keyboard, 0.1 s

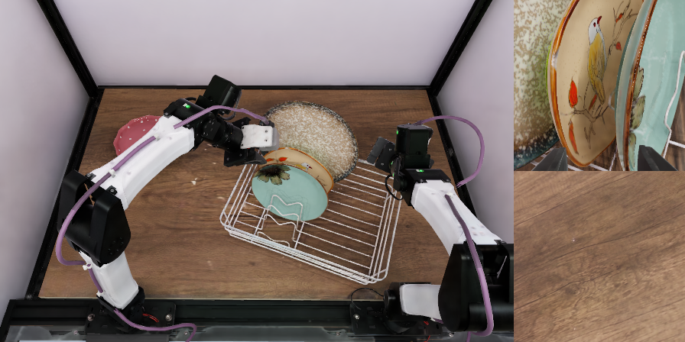R 349 778 541, 22 66 72, 90 15 -41, 88. L 7 716 503, 65 75 13, -4 21 -98, 31. Camera 935, -1 84 54, 100 1 0

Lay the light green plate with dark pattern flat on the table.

-
